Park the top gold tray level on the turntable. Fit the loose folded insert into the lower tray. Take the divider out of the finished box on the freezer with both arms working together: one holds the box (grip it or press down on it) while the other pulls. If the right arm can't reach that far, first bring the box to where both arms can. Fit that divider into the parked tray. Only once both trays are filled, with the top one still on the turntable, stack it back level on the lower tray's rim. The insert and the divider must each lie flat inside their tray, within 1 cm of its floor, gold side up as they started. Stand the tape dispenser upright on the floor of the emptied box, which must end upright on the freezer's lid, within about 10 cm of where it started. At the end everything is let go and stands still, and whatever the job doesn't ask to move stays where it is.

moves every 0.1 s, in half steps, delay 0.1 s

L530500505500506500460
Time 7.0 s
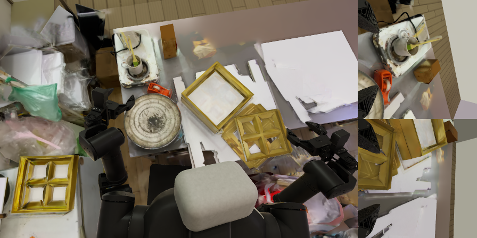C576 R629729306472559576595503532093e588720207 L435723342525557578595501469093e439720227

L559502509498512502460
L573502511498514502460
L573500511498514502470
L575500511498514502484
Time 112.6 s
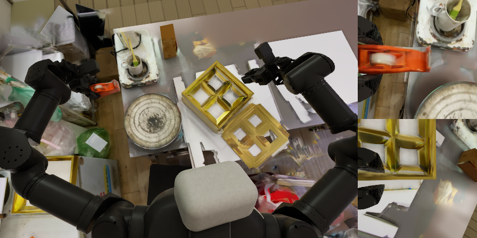C576 R576729362467588533572500569022e623650267 L397735341522597508534500406047e391647254

L355516370500444498490e452516365
L364514355500444498490e464514360
L374510344500444498490e479512358
L387510333498444498490e493514357
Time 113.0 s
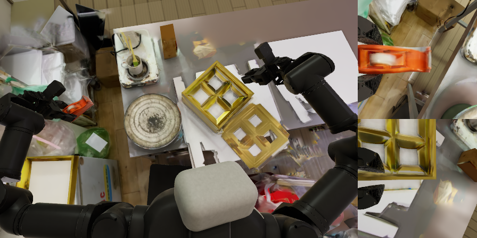C576 R576729362467588533572500569022e623650267 L368739314518597515568499427047e383651227

L403510331498446500490e507514360
L419508328498448502490e518512365
L431504329498450504490e530508370
L447502333498454504490e537506381
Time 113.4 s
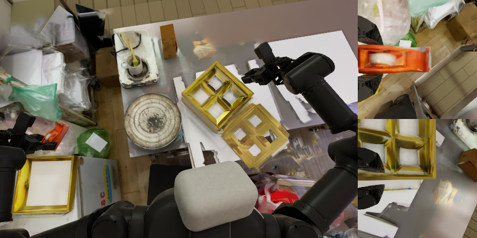C576 R576729362467588533572500569022e623650267 L349741280511598519591498458047e384653200

L462500342496456504490e544504394
L473496355496460504490e545504406
L483494372498466504490e545502420
L490494389498472504490e542500432
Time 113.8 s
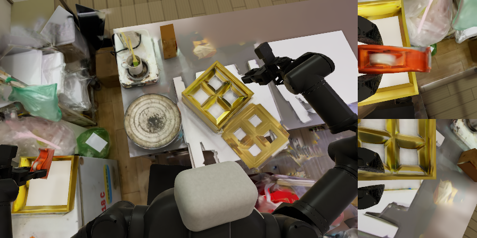C576 R576729362467588533572500569022e623650267 L341742249504598518599499487047e392654180

L496496409498478502490e537500449
L498496436498484502490e527500464
L497496464498490502490e516498481
L497494488e505498492
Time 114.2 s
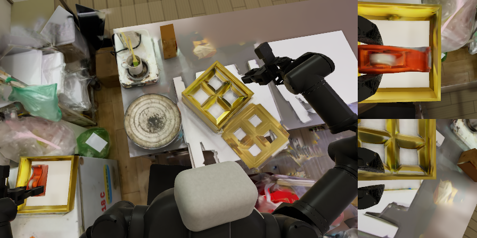C576 R576729362467588533572500569022e623650267 L341742232500599517600499503047e398655170

L498494500
L498496500
hold
L498496500
L498496500
hold
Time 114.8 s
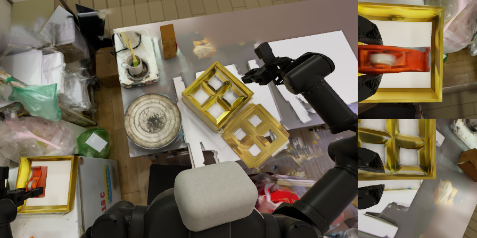C576 R576729362467588533572500569022e623650267 L341741231500599517600500503047e399655169

hold
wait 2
L500530500
L500560500
L504572498
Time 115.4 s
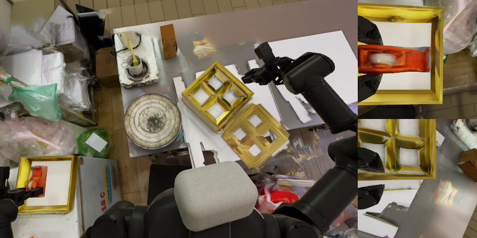C576 R576729362467588533572500569022e623650267 L340742232499599517600501503047e399655169

L504566500
L502556502
L502548500
L502540500
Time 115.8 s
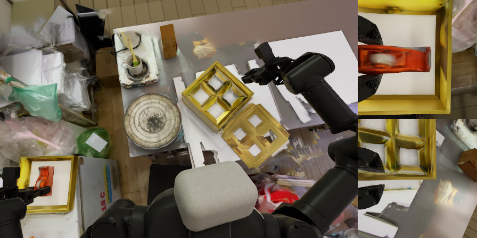C576 R576729362467588533572500569022e623650267 L340756231499599517600500503047e399661171

L502532500
L502520502
L500516502
L500516502
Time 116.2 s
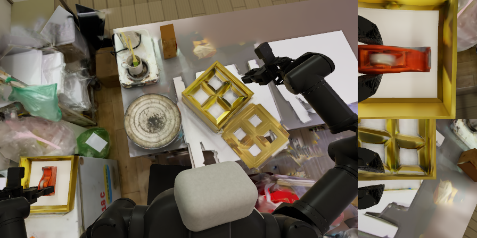C576 R576729362467588533572500569022e623650267 L341761231500599517600500503047e398664172

L500518500
L502516502
L500516502
L500516502
